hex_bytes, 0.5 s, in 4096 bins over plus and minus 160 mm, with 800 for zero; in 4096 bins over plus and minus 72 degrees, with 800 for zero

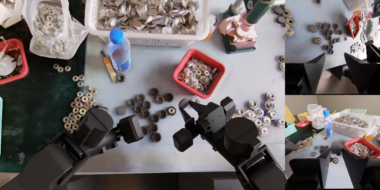R 125 573 132, -52 47 71, 83 7 56, 26. L -39 609 74, 56 76 33, 75 -63 18, 50. Camera 741, 0 96 28, 100 0 0

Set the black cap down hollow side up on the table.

8DD2AC8B1AAE8E5871C696FB9F05874A478954C6C4
